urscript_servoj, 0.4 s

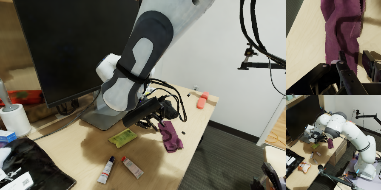R joints 18 45 -24 -104 -10 119 53, 514 -136 36, -45 -41 -79, 59 53 -61, 30. Camera 321 296 421, 49 -74 -46, -82 -57 5
servoj([0.3182, 0.7785, -0.4232, -1.8071, -0.1820, 2.0690, 0.9212])
rq_move(169)

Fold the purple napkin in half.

servoj([0.2542, 0.4210, -0.4151, -2.1038, -0.0791, 2.3132, 0.7749])
